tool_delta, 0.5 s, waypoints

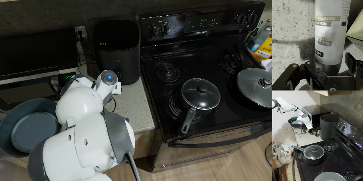R -218 853 566, -32 89 33, -70 -45 56, 63. Camera 887, 0 82 58, 100 0 0

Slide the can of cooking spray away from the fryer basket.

R503497504502502502496
